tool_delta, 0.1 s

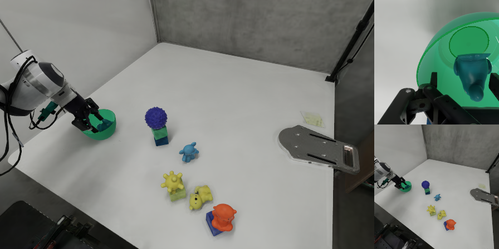R -408 584 562, 35 94 -1, 2 0 100, 70. Camera 661, -4 73 68, 100 5 0

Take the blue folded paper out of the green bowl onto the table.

R505514512497501500501
